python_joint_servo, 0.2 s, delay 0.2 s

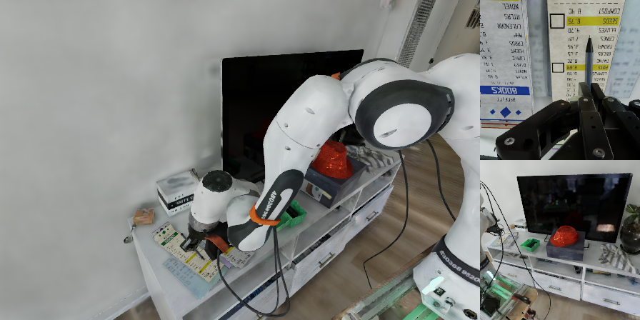R joints 55 51 -8 -103 -22 172 46, 517 -454 72, 14 -28 -95, 89 46 -1, 7. Camera 644 51 731, -42 -74 -53, -89 46 5
arm.servo_j([0.956, 0.891, -0.135, -1.800, -0.384, 2.997, 0.794])
arm.gripper.move(0.007)

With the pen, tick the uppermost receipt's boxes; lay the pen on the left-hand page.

arm.servo_j([1.240, 0.878, -0.469, -2.027, -0.399, 3.339, 0.969])
arm.gripper.move(0.000)
